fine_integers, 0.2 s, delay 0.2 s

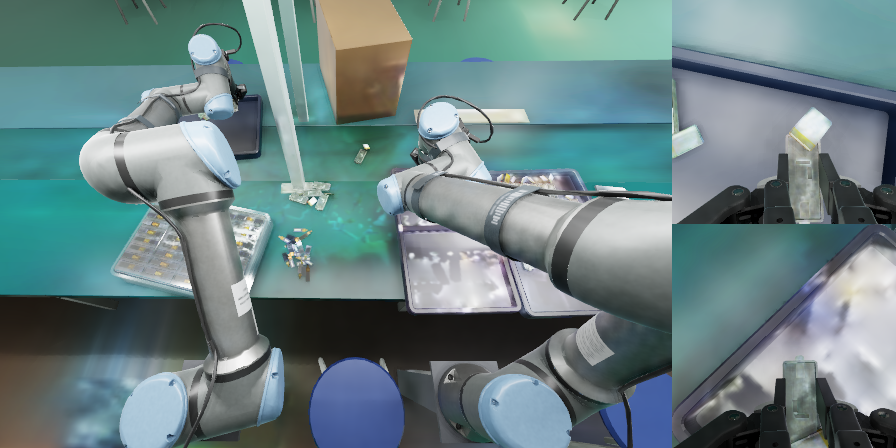R 598 -283 85, 28 -27 -92, -68 -73 0, 22. L 935 394 74, 45 15 -88, 32 -95 0, 22. Camera 77 -2 766, 45 1 -89, 0 -100 -1
59755,-28257,8533,27387,-10737,5514,2235,93472,39390,7373,-29333,-4789,-7389,2235

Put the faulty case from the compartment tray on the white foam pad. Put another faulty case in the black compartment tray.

62861,-48826,8695,24798,-14875,5032,44,93465,39392,7368,-29345,-4781,-7406,14
